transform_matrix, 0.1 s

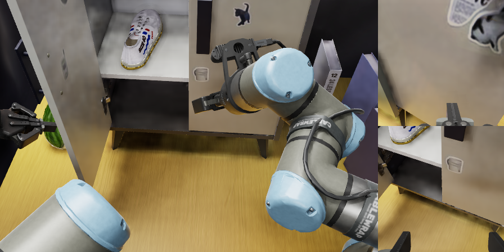R 391 -76 440, 59 24 -77, 36 -93 -1, 87. L 380 321 348, 38 -78 -50, -90 -44 0, 0. Camera -198 -33 1039, 65 3 -76, 4 -100 0
right matrix: 0.717 0.365 0.594 0.391 0.277 -0.931 0.238 -0.076 0.640 -0.006 -0.768 0.440; gripper: 0.087
left matrix: 0.225 -0.896 0.383 0.380 -0.449 -0.444 -0.776 0.321 0.865 0.002 -0.502 0.348; gripper: 0.000

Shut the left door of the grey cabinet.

right matrix: 0.708 0.374 0.599 0.386 0.287 -0.927 0.240 -0.087 0.645 0.002 -0.764 0.437; gripper: 0.088
left matrix: 0.226 -0.896 0.382 0.380 -0.448 -0.444 -0.776 0.320 0.865 0.003 -0.502 0.348
